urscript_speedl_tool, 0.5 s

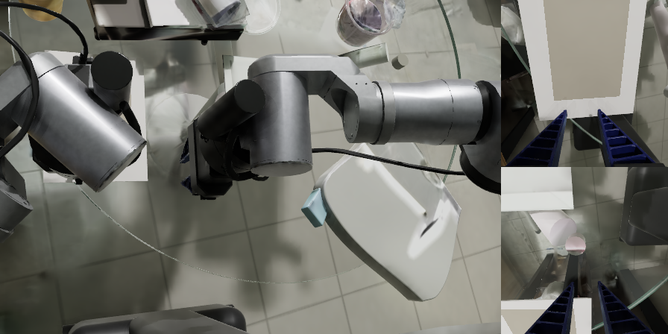R 151 687 150, -7 100 -1, 9 -1 -100, 33. L 5 684 153, 8 99 14, 99 -9 8, 43. Camera 720, 35 91 22, 93 -36 0

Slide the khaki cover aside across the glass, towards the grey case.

speedl(in_tool([-0.049, -0.081, 0.009, 0.00, 0.00, 0.00]), a=5) # right
rq_move(170) # right
speedl(in_tool([0.078, -0.051, 0.011, 0.00, 0.00, 0.00]), a=5) # left
rq_move(149) # left
